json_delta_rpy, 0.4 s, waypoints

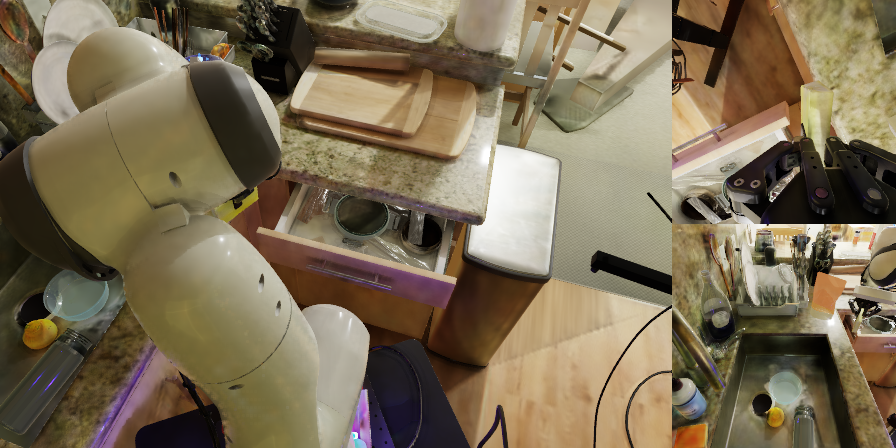R 529 4 218, 1 0 -100, 89 46 0, 11. Camera -162 22 1003, 57 -21 -80, -33 -94 1

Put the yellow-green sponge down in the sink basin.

{"arm": {"position": {"x": 4.3, "y": 171.6, "z": 0.8}, "rotation": {"roll": 0.1, "pitch": 0.5, "yaw": 16.7}, "grip": 0.00}}
